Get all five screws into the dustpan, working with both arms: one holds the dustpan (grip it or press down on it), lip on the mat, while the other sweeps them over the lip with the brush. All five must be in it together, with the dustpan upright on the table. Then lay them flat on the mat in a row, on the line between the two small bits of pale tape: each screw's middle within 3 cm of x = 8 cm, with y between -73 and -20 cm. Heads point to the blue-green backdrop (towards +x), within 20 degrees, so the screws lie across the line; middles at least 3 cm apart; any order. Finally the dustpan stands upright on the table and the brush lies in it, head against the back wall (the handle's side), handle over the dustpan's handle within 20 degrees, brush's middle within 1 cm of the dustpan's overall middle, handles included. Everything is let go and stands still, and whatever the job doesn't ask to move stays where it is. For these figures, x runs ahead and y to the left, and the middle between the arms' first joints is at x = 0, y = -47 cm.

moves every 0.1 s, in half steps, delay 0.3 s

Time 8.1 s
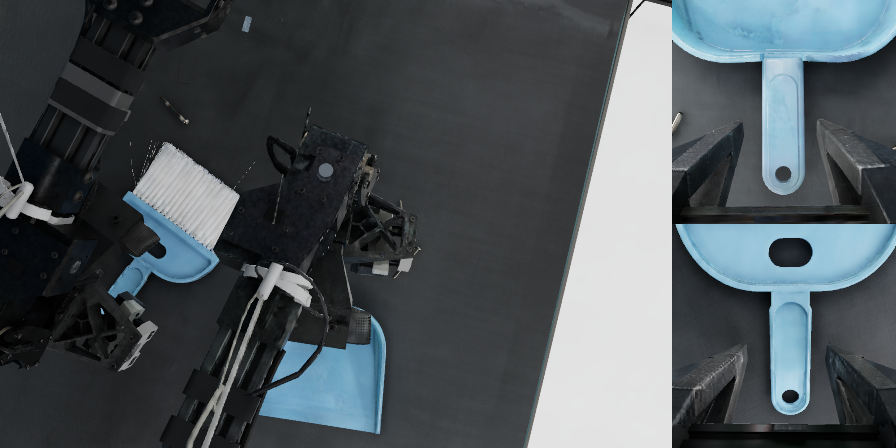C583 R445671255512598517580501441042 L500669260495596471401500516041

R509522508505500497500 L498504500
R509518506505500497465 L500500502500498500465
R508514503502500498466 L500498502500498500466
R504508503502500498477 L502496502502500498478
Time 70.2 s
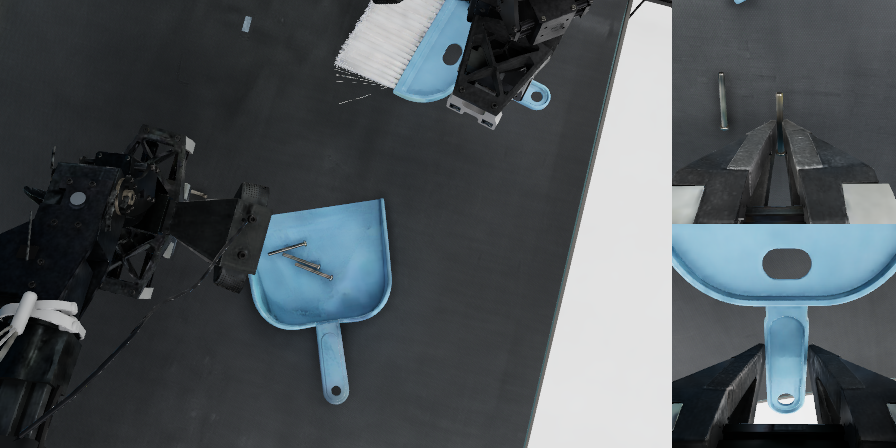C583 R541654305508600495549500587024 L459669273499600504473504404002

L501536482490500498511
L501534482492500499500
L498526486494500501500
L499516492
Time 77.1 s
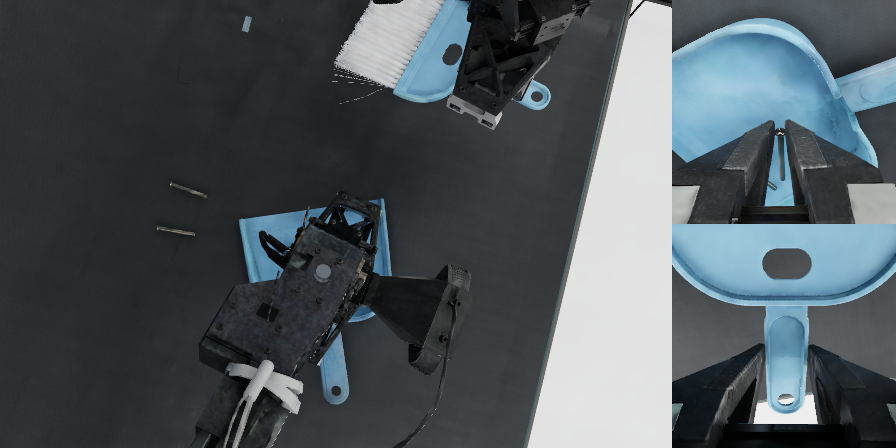C583 R541654305508600495549500587024 L500668256498600497461497408005

L509468509507502497496
L509468509507500497496
L509474508507500497496
L505484505
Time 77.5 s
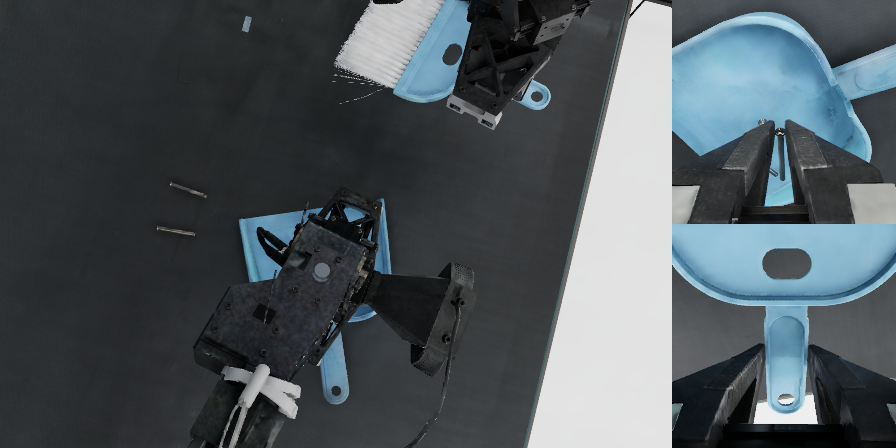C583 R541654305508600495549500587024 L500665257498600497461497408005

L504494501
L504498501
hold
hold
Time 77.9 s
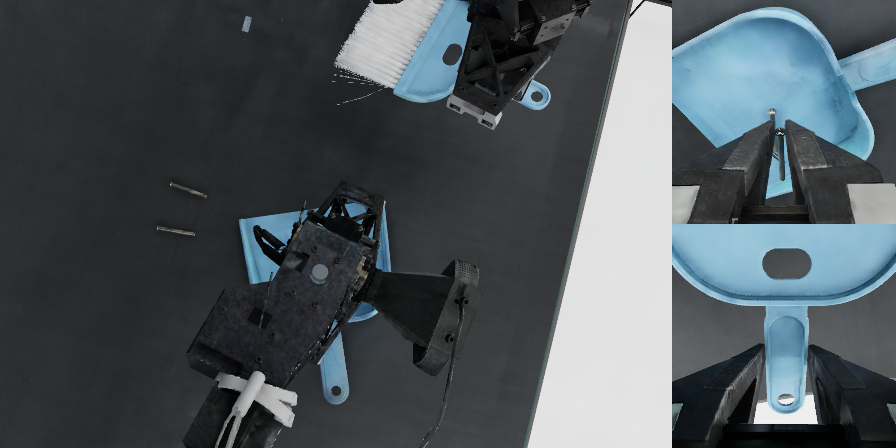C583 R541654305508600495549500587024 L501662258499600500461500408005

L502500498500456500496
L502500500500410500496
L502500498500386500496
L502500498498382500496
L500502498498382500496
L500502500500380500496
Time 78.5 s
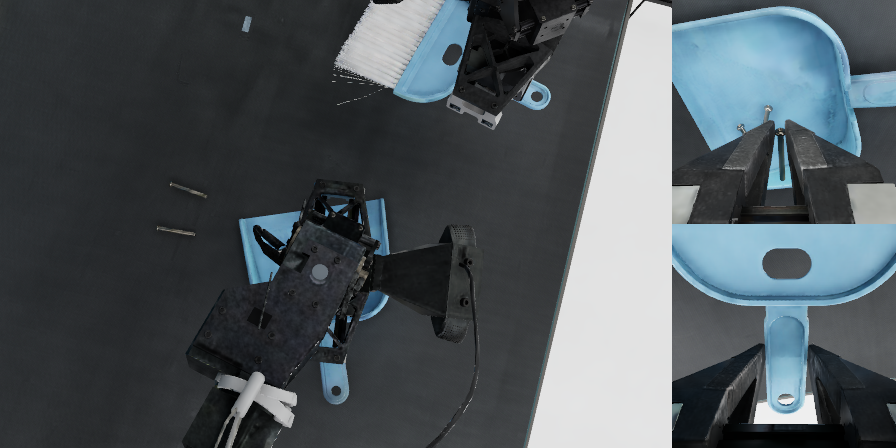C583 R541654305508600495549500587024 L500662258500600500497500400005

L500504500500380502496
L500504500500380502496
L500506500500382500496
L500508500498382500496
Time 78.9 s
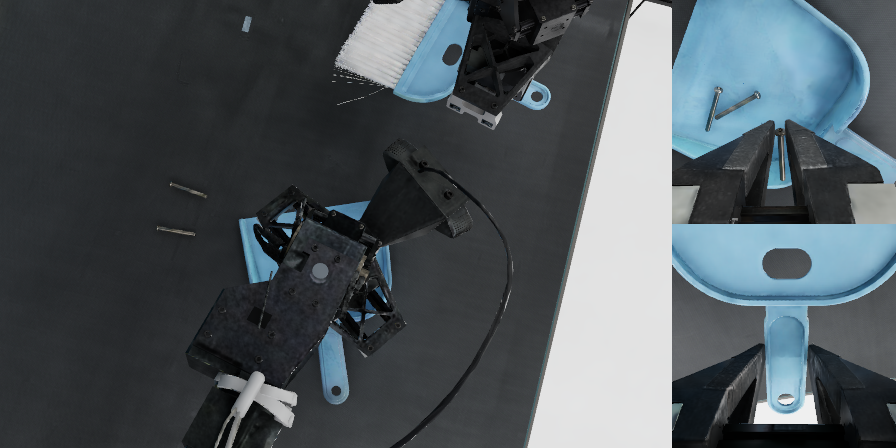C583 R541654305508600495549500587024 L500661258500600500569500428005

L498506500498382502496
L498506500498380502496
L469508501500412502496
L441510503500442502496
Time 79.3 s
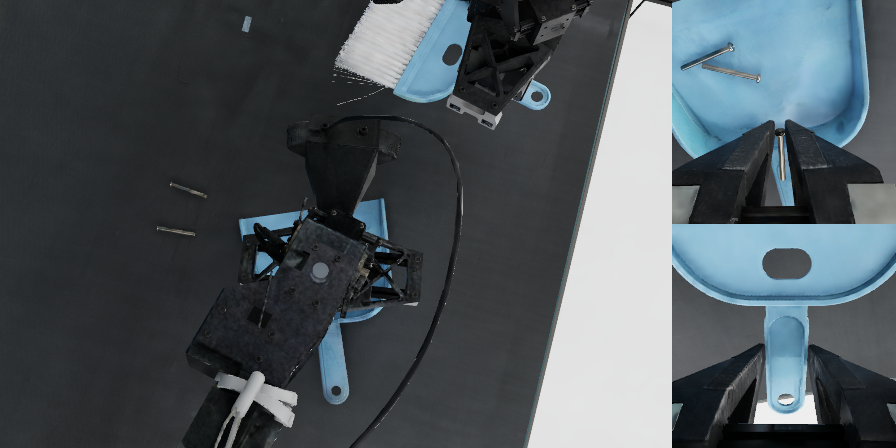C583 R541654305508600495549500587024 L500661258500600501600500498005

L417510503498458502496
L404510503498458502496
L405512501498458502496
L409514498498460502496
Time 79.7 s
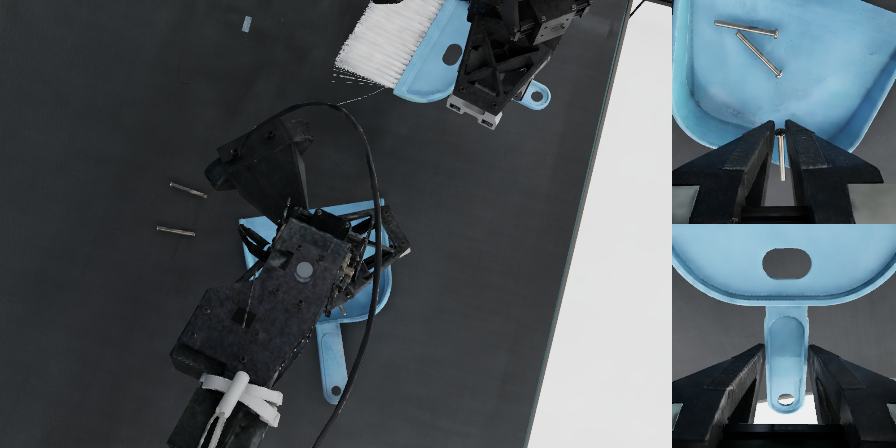C583 R541654305508600495549500587024 L496661258501600501588499548005

L412512496498460502496
L412514496496460501496
L412514494496460501496
L410516494496460501496
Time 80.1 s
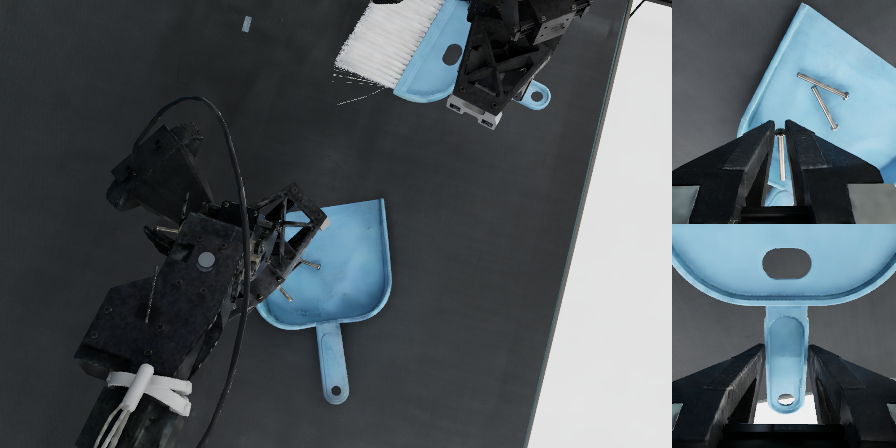C583 R541654305508600495549500587024 L481661259501600502572498569005

L412514494496462501496
L412516494496462501496
L412516492496460501496
L414516492496460501496
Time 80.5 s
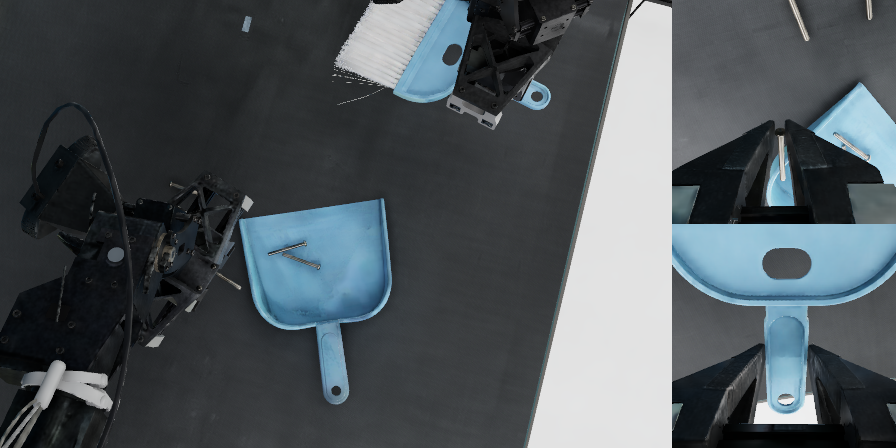C583 R541654305508600495549500587024 L467662260501600502553498585005

L441544491496474501496
L469574489496490501496
L490568486493498503496
L499566482491500503496
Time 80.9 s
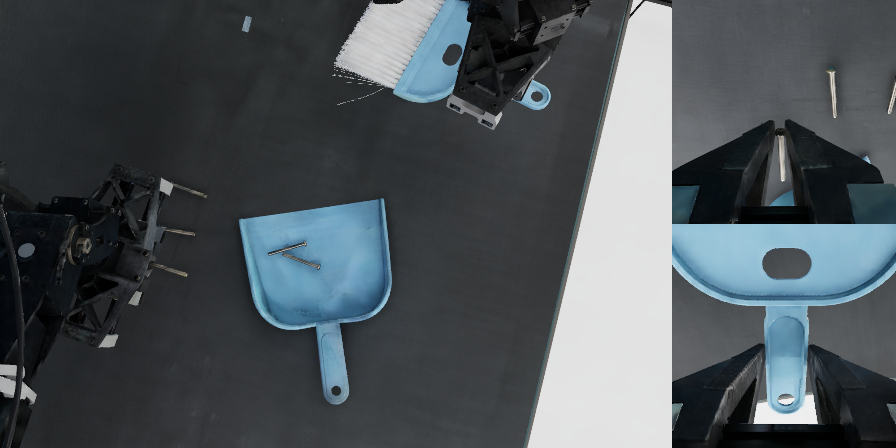C583 R541654305508600495549500587024 L453662261501600502531497595005

L499560482491502503496
L499550482489502502496
L499540480490502500496
L501532480490502500514
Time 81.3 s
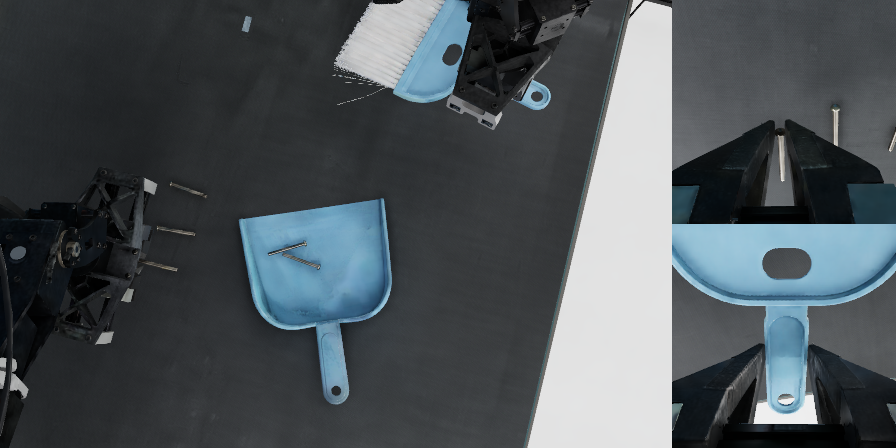C583 R541654305508600495549500587024 L450668262500600505527496596005

L499530482491502503512
L499530482491502503509
L499530480489502502500
L500524486492502501500
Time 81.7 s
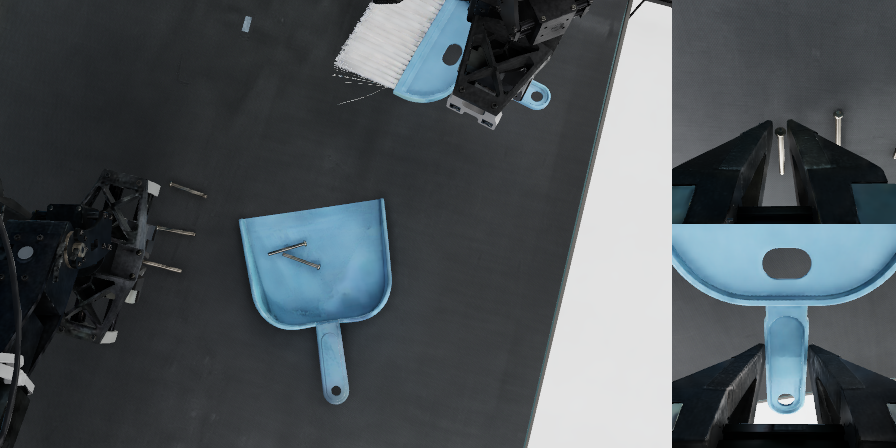C583 R541654305508600495549500587024 L450670262501600504527496596011

L500516490
L499466494
L501422494
L529428499
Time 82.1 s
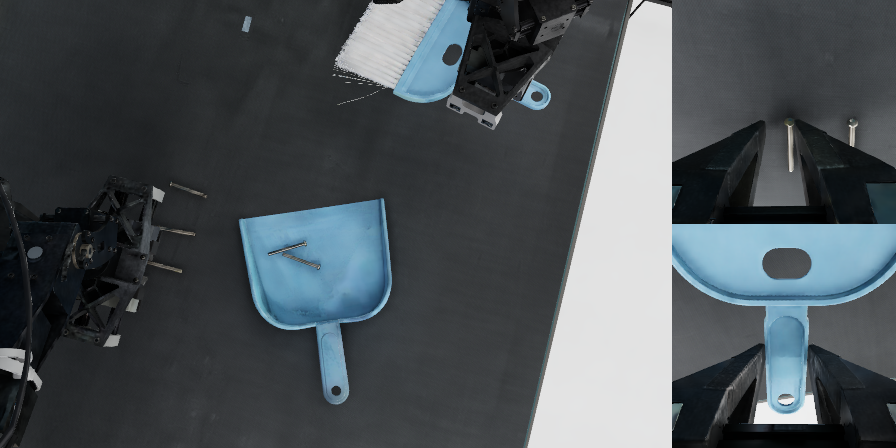C583 R541654305508600495549500587024 L450673260500600501527499596016

L560442516508502499500
L582466517508504499500
L588472518508504499500
L587476516508504499500
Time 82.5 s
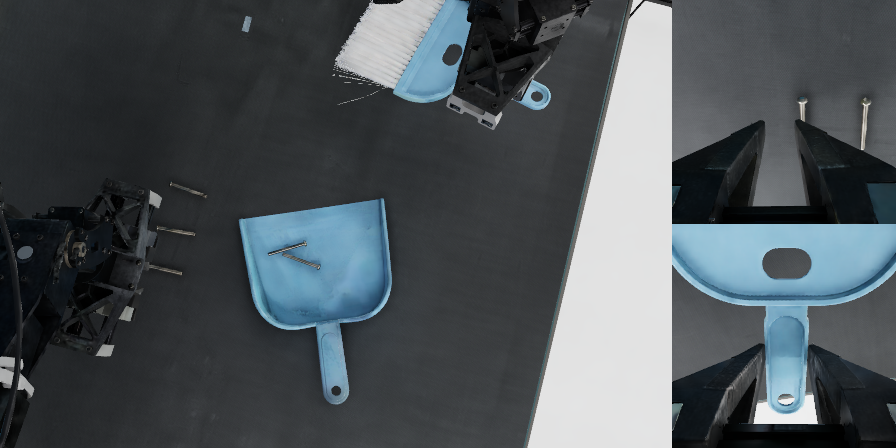C583 R541654305508600495549500587024 L452667257500600496527504596017

L581480515506504499500
L581486515
L583488513
L583490513504502499500
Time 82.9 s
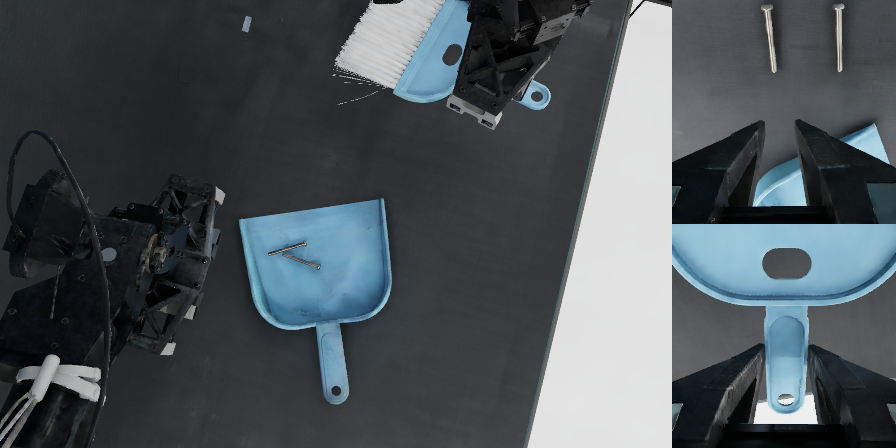C583 R541654305508600495549500587024 L467665258499600499530501595017

L585488514
L579488513504504499500
L569488513
L555488513
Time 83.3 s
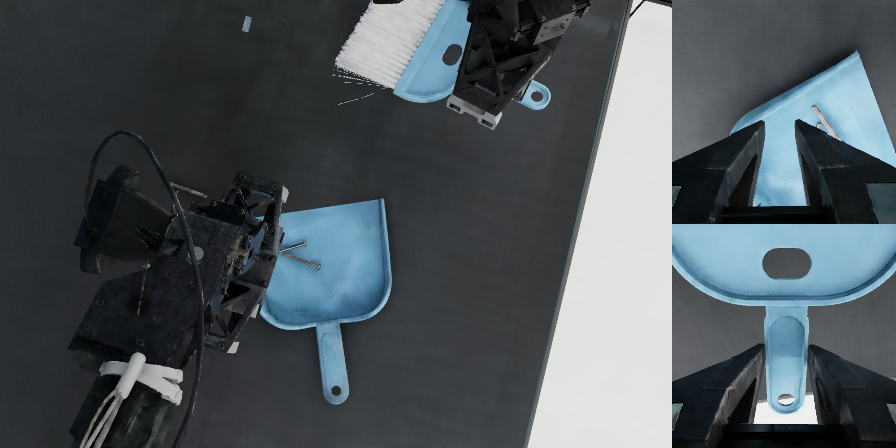C583 R541654305508600495549500587024 L481664258499600499531501595017

L532500513
L514510512
L504514513
L500512512
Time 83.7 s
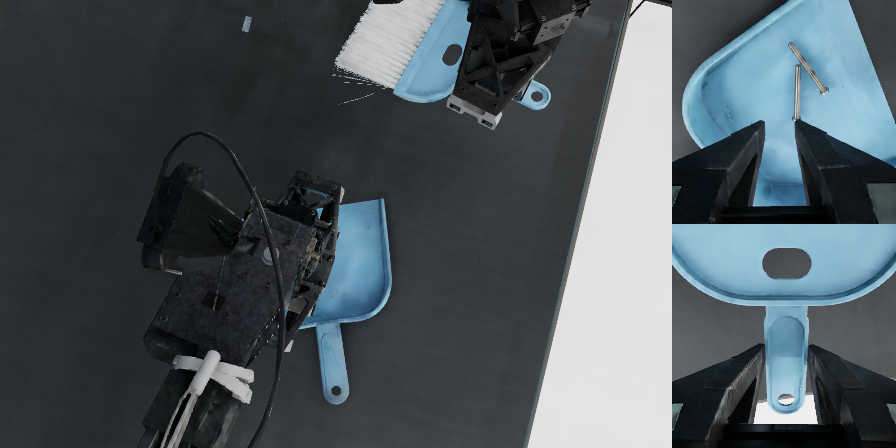C583 R541654305508600495549500587024 L493665258499600499533501594017

L500510510
L499508508
L497510506
L497512504
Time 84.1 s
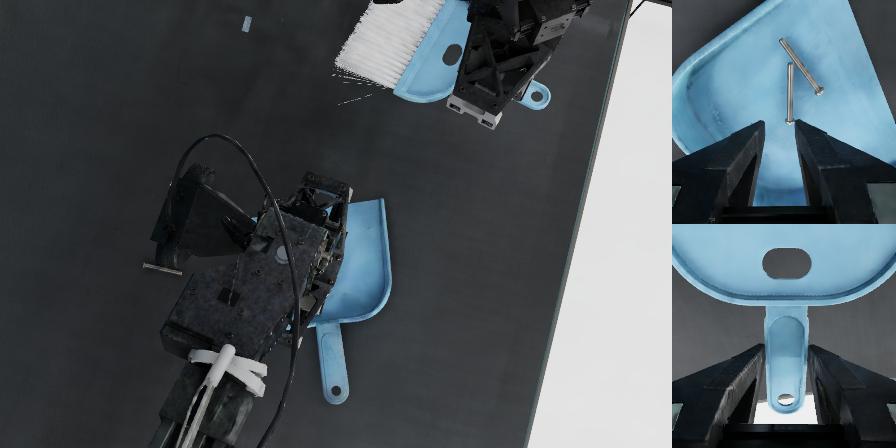C583 R541654305508600495549500587024 L494668259500600500533501594017

L497512504
L497506504
L497500504
L497496504
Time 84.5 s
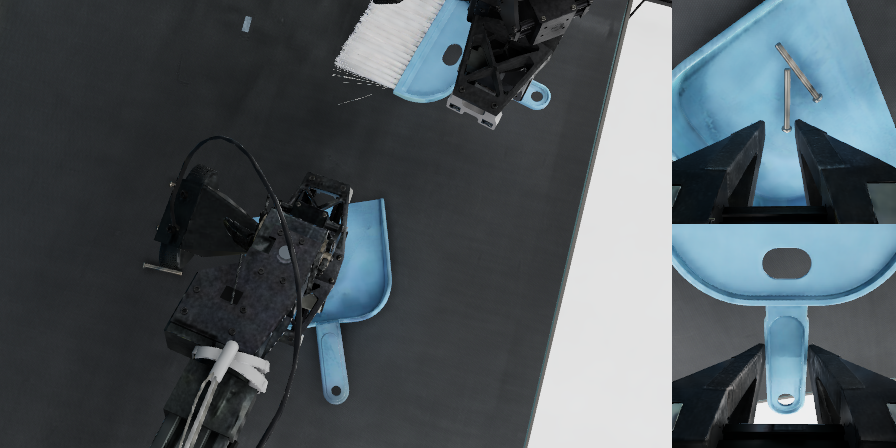C583 R541654305508600495549500587024 L494670260500600500533500594017

L497496504
L497496504
L497496504
L500496502
L500496502
hold
L497504504500502500500
L497510506500506500500
L497516504
L497520504
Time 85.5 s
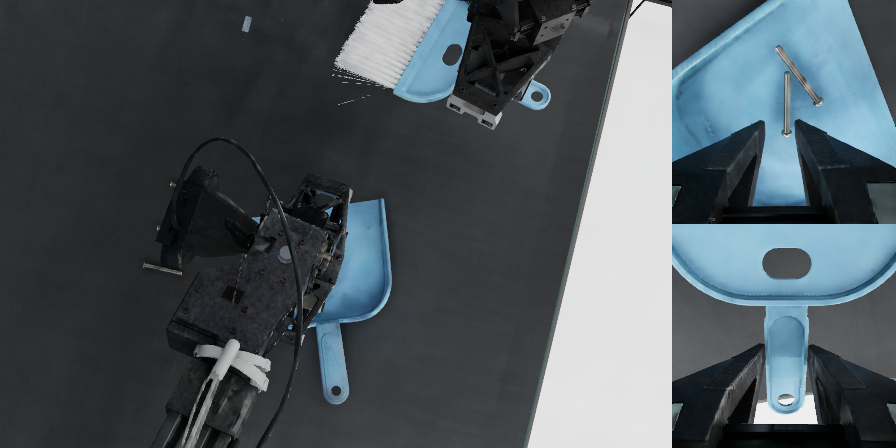C583 R541654305508600495549500587024 L494671260500600500533500594017

L498516502
L496512499
L496506499
L496504499
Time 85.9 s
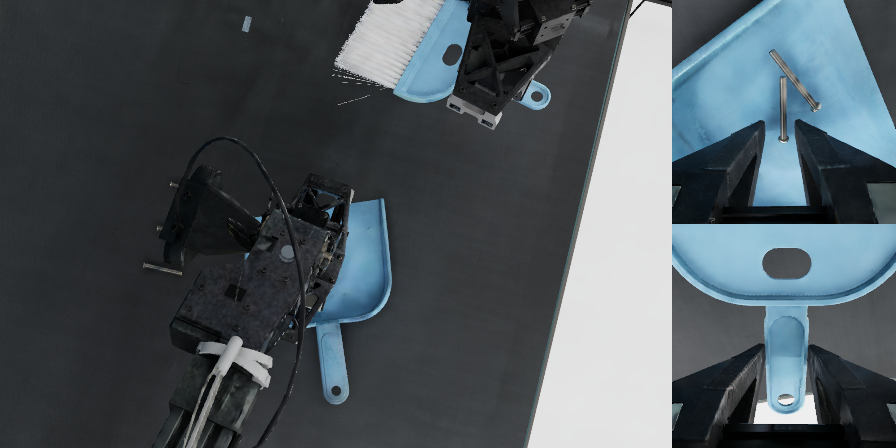C583 R541654305508600495549500587024 L494673260500600501534499594017

L496502499
hold
L496502499500500500483
L496502499500500500483
L498500502500500500494
hold
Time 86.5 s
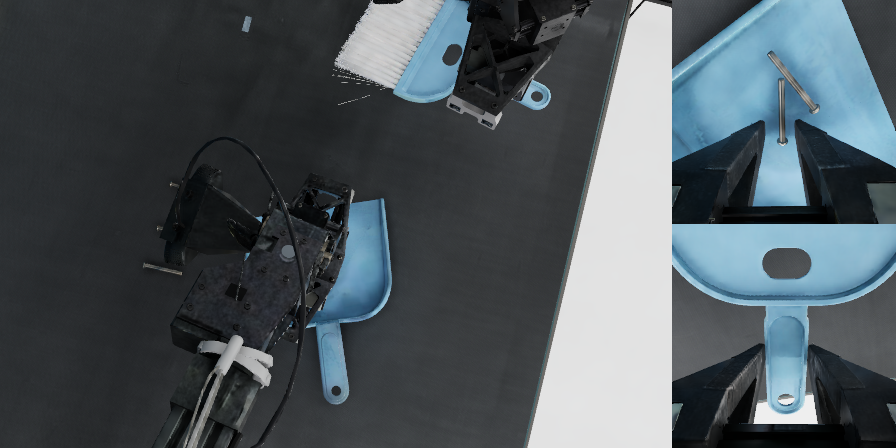C583 R541654305508600495549500587024 L494673260500600501535500594012

hold
hold
hold
hold
